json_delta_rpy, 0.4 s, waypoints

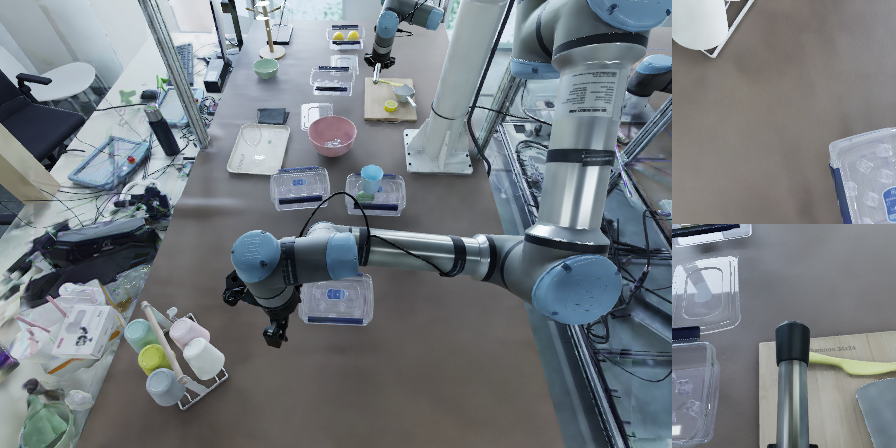R 248 -355 167, 3 -51 -86, -99 9 -8, 23. L 486 843 251, -6 -3 -100, -23 -97 5, 88. Camera 368 1123 1015, 3 -59 -81, -100 -4 0

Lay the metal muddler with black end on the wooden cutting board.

{"right": {"position": {"x": -0.1, "y": 0.4, "z": -73.9}, "rotation": {"roll": -0.1, "pitch": 0.0, "yaw": -0.2}, "grip": 0.00}}
